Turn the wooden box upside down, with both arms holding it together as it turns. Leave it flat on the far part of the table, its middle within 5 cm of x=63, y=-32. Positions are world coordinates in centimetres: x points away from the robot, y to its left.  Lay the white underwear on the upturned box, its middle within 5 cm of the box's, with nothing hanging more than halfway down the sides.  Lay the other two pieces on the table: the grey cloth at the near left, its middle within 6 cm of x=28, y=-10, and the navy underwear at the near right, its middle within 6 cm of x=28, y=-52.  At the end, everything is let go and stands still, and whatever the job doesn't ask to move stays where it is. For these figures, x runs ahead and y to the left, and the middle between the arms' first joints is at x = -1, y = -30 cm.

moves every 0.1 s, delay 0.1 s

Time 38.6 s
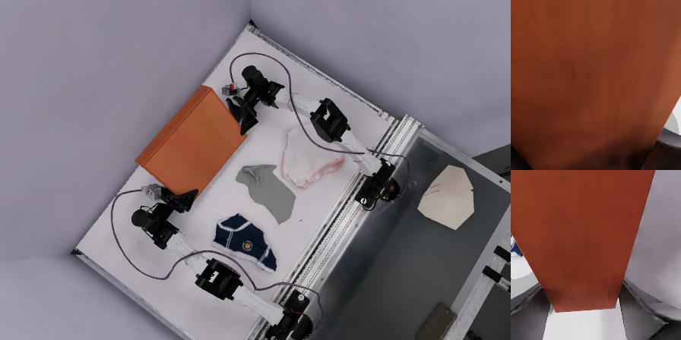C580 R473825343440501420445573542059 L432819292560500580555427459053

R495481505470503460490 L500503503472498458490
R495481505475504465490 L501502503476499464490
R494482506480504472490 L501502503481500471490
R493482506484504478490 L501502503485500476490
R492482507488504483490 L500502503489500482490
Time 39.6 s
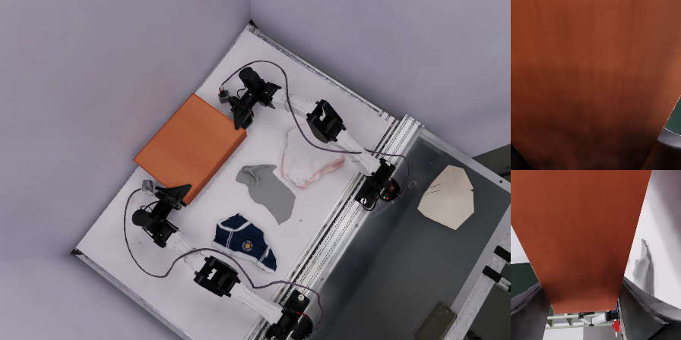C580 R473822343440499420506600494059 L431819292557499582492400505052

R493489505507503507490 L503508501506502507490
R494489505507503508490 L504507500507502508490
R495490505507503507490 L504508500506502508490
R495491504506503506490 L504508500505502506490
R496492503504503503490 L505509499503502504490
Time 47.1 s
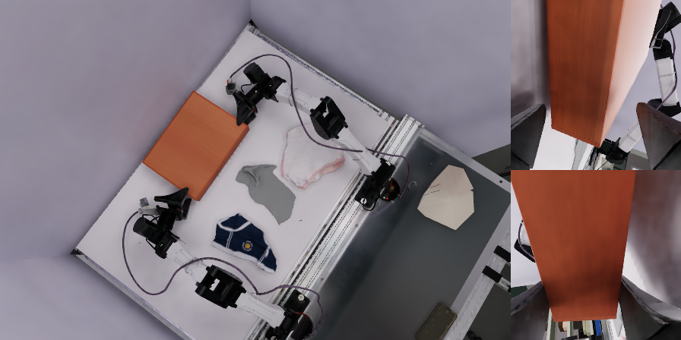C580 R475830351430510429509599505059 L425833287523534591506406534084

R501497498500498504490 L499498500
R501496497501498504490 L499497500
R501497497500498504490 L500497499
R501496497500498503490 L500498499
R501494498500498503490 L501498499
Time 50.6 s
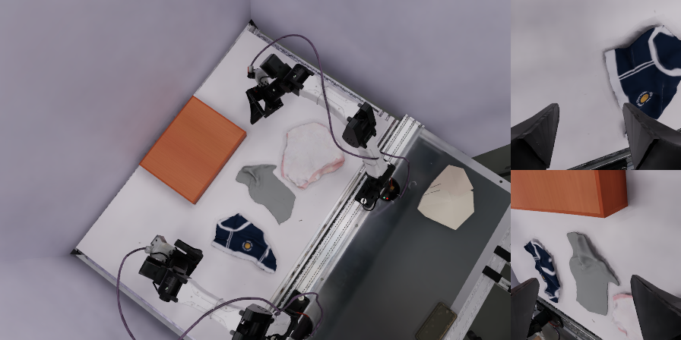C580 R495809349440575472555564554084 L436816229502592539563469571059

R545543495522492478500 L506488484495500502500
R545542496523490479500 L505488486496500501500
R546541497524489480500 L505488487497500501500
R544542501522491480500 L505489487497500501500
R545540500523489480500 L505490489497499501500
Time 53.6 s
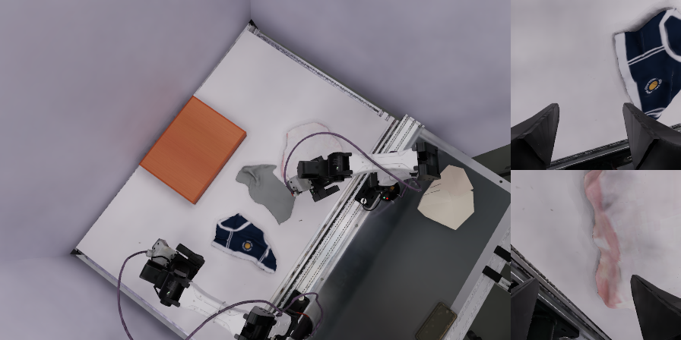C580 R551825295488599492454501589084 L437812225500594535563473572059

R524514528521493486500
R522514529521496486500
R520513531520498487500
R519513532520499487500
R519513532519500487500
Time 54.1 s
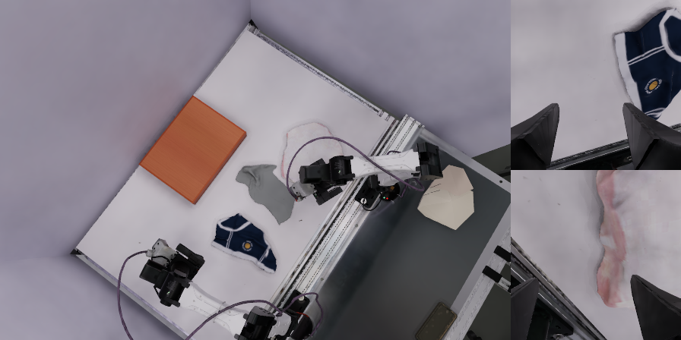C580 R552825294488599493449500586084 L437812225500594535563473572059

R519513532519500487500
R517512530518500488500
R512509528517500491500
R506504524515501495500
R502500520512501499500
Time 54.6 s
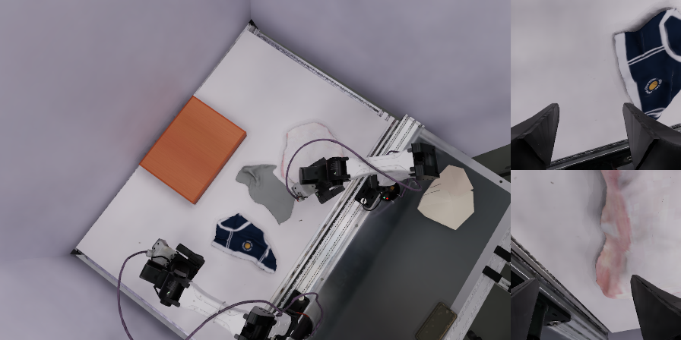C580 R557829297499600499447500585084 L437812225500594535563473572059

R499498516510501500500
R498498513508501501500
R498498509506500501500
R498499506503500501500
R498499502
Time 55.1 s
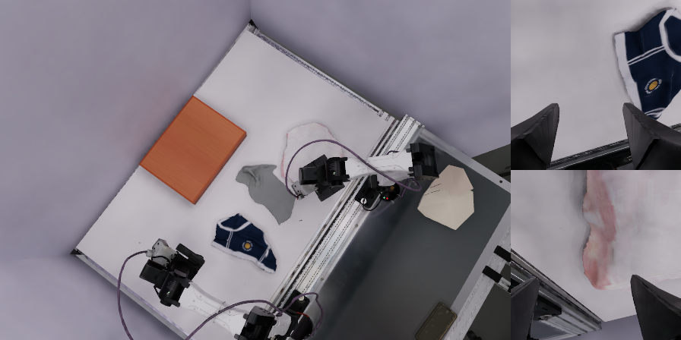C580 R557828301500600508447493585084 L437812225500594535563473572059

hold
hold
hold
R500511499499499500475
R501523499499499500475
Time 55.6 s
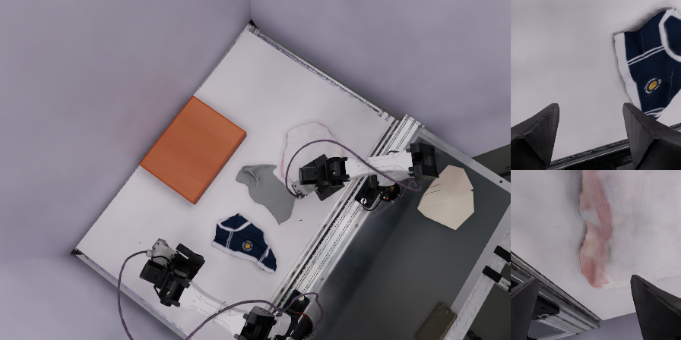C580 R557828302500600510447492584080 L437812225500594535563473572059

R501533499499498500482
R499534499
R494527499499498503500
R490521498499499505500
R490518498499499505500
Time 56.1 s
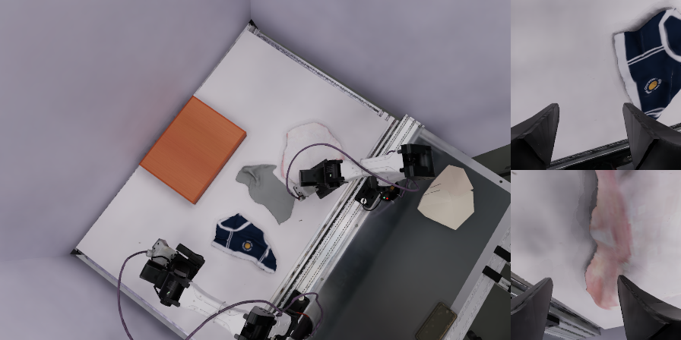C580 R560839302504599510445494583059 L437812225500594535563473572059

R492516498499500504500
R494513499499500503500
R494511499
R495511499
R496512499
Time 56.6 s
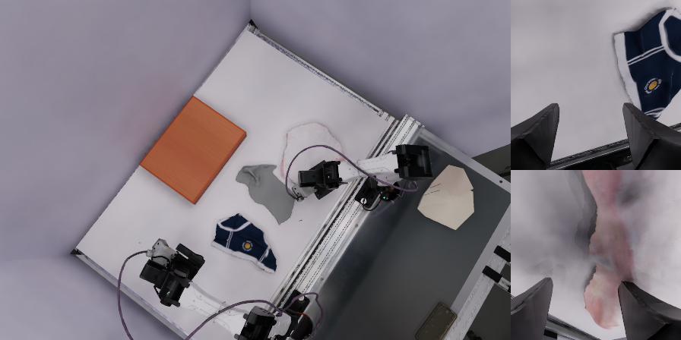C580 R559843302501600510445493583059 L437812225500594535563473572059

R497512498
R497510498
R497509498
R497509499
R497509499
R497508499
R497509498
R497509498
R497508498
R497508498
R497509499499500502460
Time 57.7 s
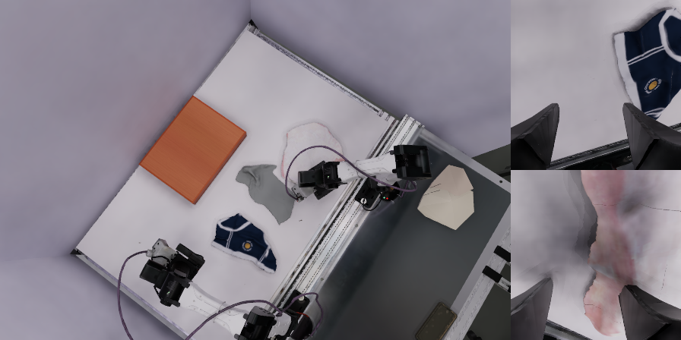C580 R559845302501600510445492583059 L437812225500594535563473572059

R497509499499500502460
R498508497498500501460
R501509494496501500476
R501508494496501500481
R499509494497501501492
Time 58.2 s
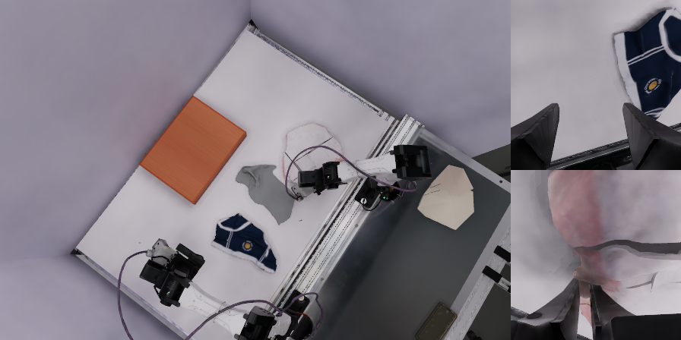C580 R558845303500599512445490583008 L437812225500594535563473572059

R498509494497501501492
R498508494497500501492
R498501497503500504492
R497493498509500506492
R496484500514500511492
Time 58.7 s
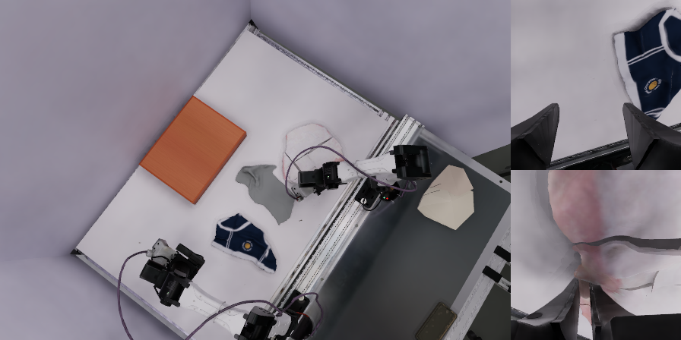C580 R558845303500599515444487582008 L437812225500594535563473572059

R495476502517500515492
R494469507519500518492
R493464511519500520492
R494462514519498519492
R494460516518495519492
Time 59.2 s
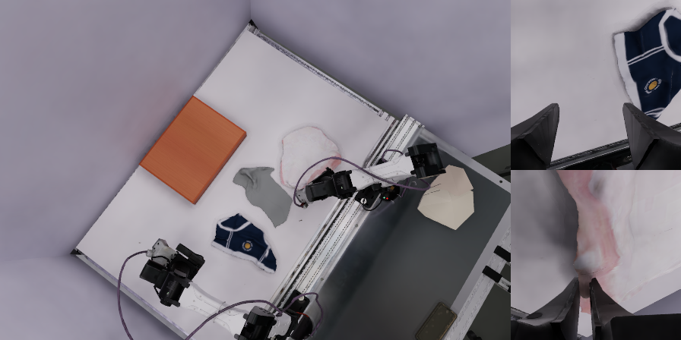C580 R556836303481593532443463574008 L437812225500594535563473572059

R493456517517493519492
R492454518517491518492
R491451518519490518492
R490450518520490517492
R489447518521492518492
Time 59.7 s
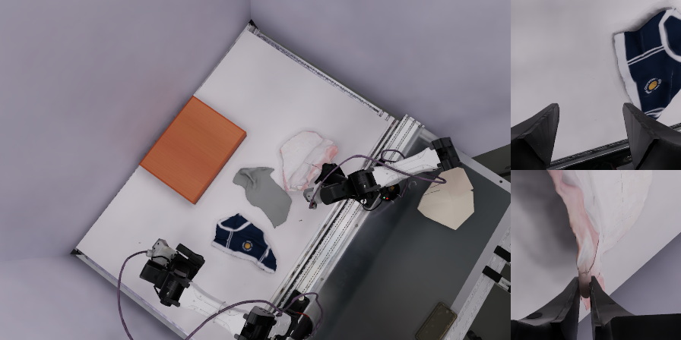C580 R553820307457579544447438559008 L437812225500594535563473572059

R488444519521494518492
R485440519522496520492
R482435518522498522492
R481429517522502523492
R480424517521505524492
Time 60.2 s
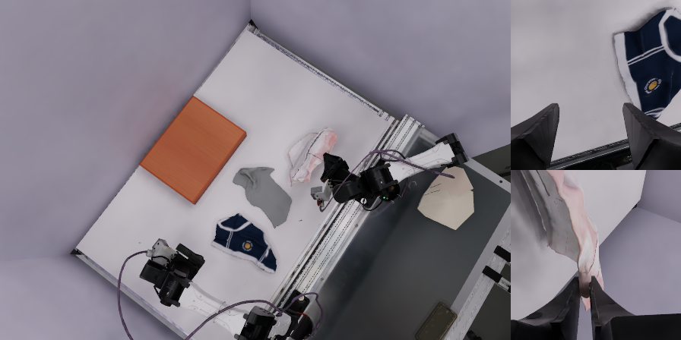C580 R551804314441558556454419536008 L437812225500594535563473572059

R481420517520509524492
R481416517519512525492
R484421517517515523492
R487427516514516521492
R493445513509513517492
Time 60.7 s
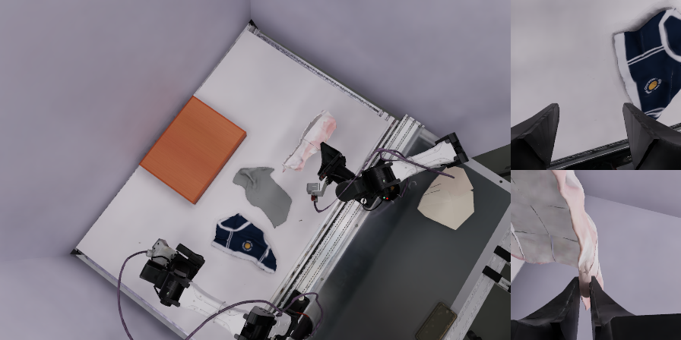C580 R544784319437531571471406516008 L437812225500594535563473572059

R498460509505510514492
R501472505501506512492
R501478503500505510492
R500481502499504510492
R500481502498503510492
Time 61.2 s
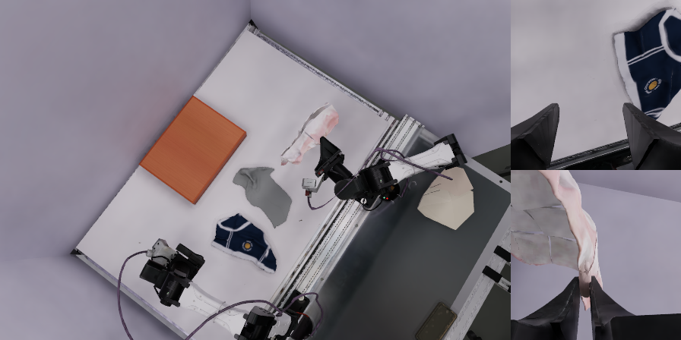C580 R543776321441522577477403510008 L437812225500594535563473572059

R500484502498502509492
R500489501498501506492
R501495501499501503492
R501498501
hold
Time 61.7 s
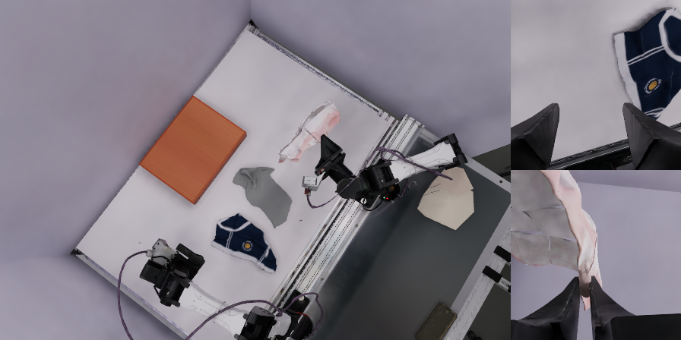C580 R542772321441518579485402511008 L437812225500594535563473572059

hold
hold
hold
hold
R487502501499499500492
R474502502498499500492
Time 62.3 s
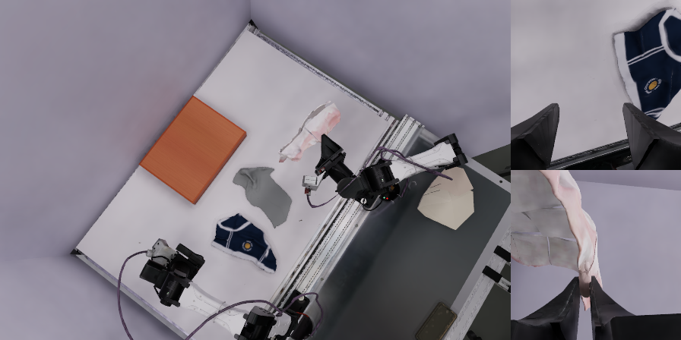C580 R543771321441518579486402511008 L437812225500594535563473572059

R460502502497498500492
R449503500496495500492
R445504498496492500492
R445501498496491502492
R445500498497490502492
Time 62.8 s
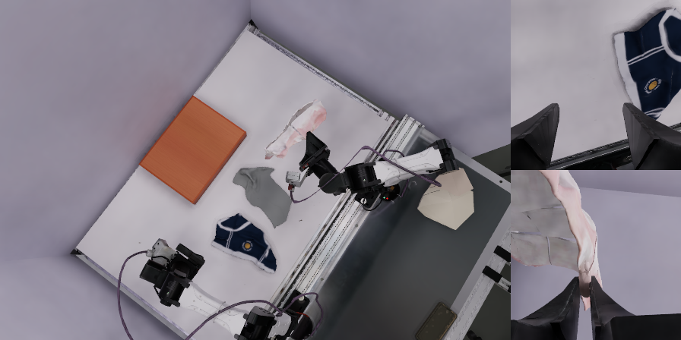C580 R530772324443521580485402515008 L437812225500594535563473572059

R444500497497489502492
R457501497498490502492
R456500496499489502492
R454500497499489502492
R446499498499488503492
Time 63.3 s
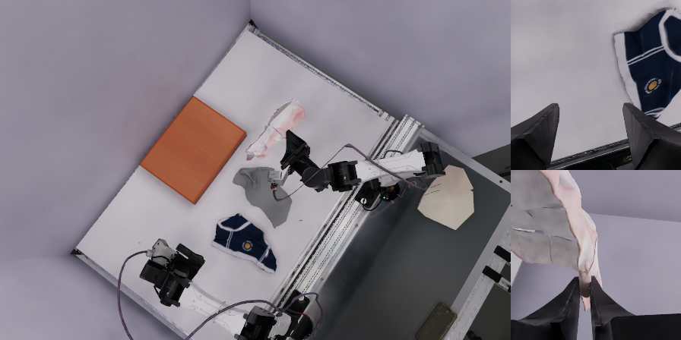C580 R514773326438522575486402517008 L437812225500594535563473572059

R456500497499490502492
R456501496500489502492
R454499496500488503492
R447497497500487504492
R456500497500489503492
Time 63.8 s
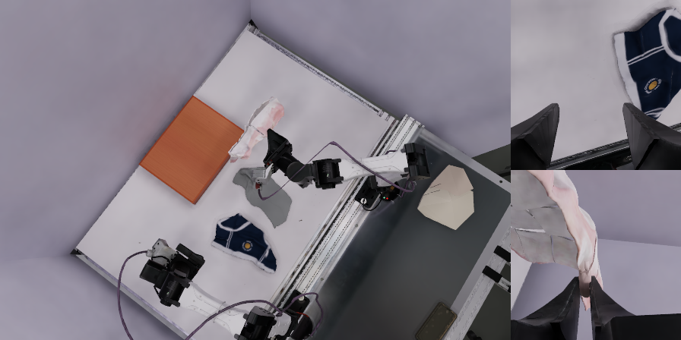C580 R499773327432522570487402517008 L437812225500594535563473572059

R456501496501488502492
R454500495502488503492
R447497497502487504492
R457499497502489504492
R457500496502488503492
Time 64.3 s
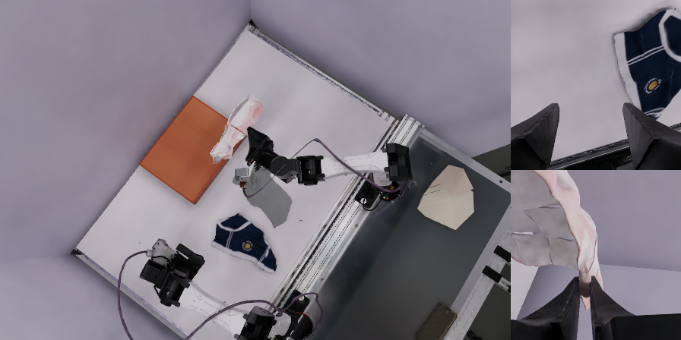C580 R483774329426520564488402516008 L437812225500594535563473572059

R455498495503487504492
R447495496503486505492
R457498496503488504492
R457501495503487503492
R455500494504486504492
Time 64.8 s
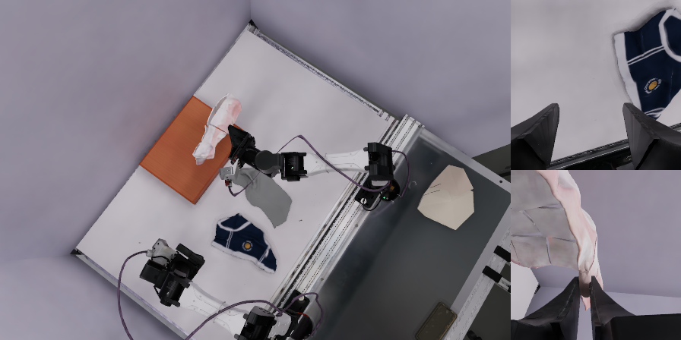C580 R468775331419517557489401513008 L437812225500594535563473572059

R447496495504485505492
R457498495504487505492
R458501495505487504492
R457500494505487504492
R448496494506485506492
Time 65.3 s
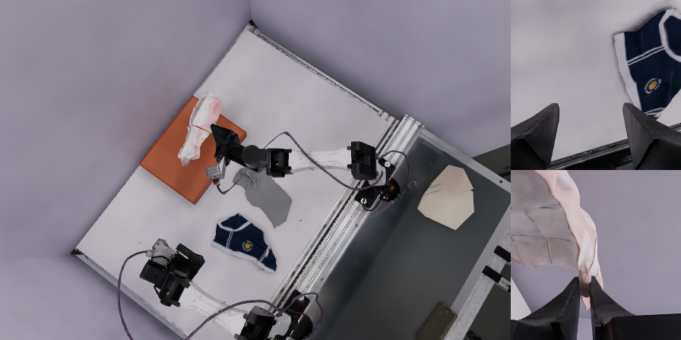C580 R454775332414512549491401509008 L437812225500594535563473572059

R458498494505487505492
R459502494506487504492
R458503493506487503492
R450498493507485505492
R461502493506487503492
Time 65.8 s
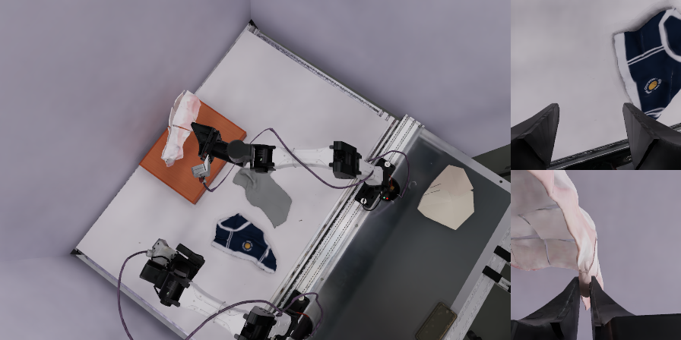C580 R439774334409504540498400504008 L437812225500594535563473572059

R463516494506488501492
R462526494506489500492
R466530494505490500492
R474539493504492499492
R499539489502494494492
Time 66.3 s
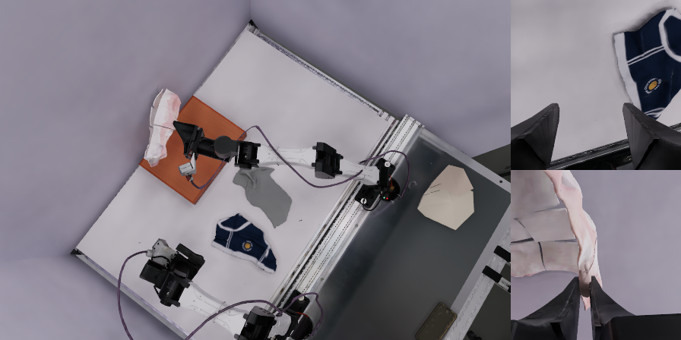C580 R425777335406497533503400499008 L437812225500594535563473572059

R518526486502495495492
R534516483501495495492
R543490480501495500492
R544467479501495504492
R543464480500495505492
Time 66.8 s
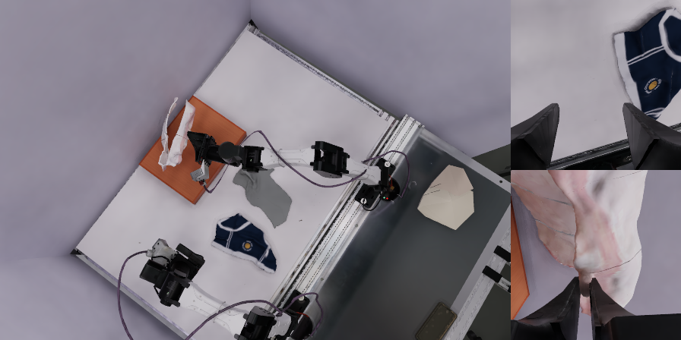C580 R436799333406515532484401501008 L437812225500594535563473572059

R530471484500496505492
R527495483499496500492
R526514481498496495492
R524521482498496494492
R524521481497496492492
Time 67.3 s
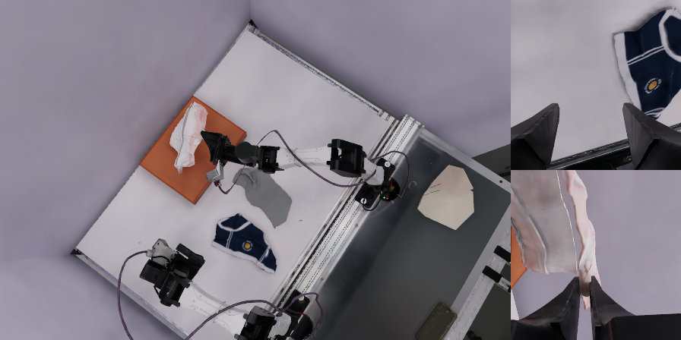C580 R447797332407517532482402501008 L437812225500594535563473572059

R524519481496496492492
R520513482496496493492
R517522483496496490492
R513529485495496488492
R511528485496496489492
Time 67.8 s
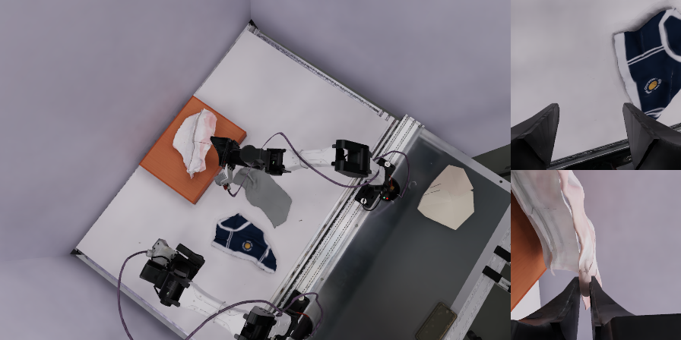C580 R453804330409528531472404504008 L437812225500594535563473572059

R511533486495496487492
R509533486496497488492
R508534486495497488492
R506531486496496489492
R505531486496496490492
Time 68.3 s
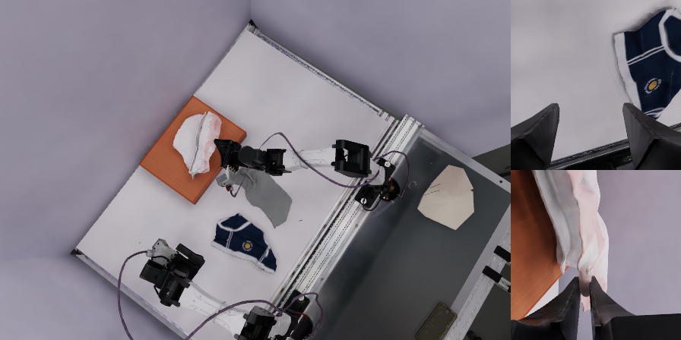C580 R456812329413539530462408508008 L437812225500594535563473572059

R503529487496496491492
R502528487496496491492
R501528487496496492492
R500528487497496492492
R499525487497496493492
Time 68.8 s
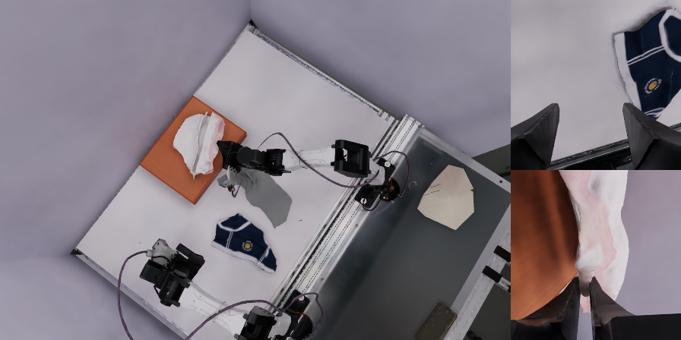C580 R458817329416546530455411509008 L437812225500594535563473572059

R498523487497496494492
R498519487497496495492
R498516487497496496492
R497513487497496497492
R497512487497496498492
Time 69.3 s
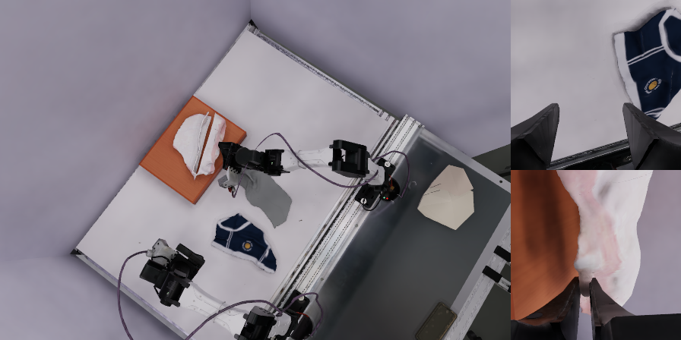C580 R458821329418550529451414510008 L437812225500594535563473572059

R497512487497496498492
R497512487497496498492
R497511488498496498492
R498508490498497498492
R499503495
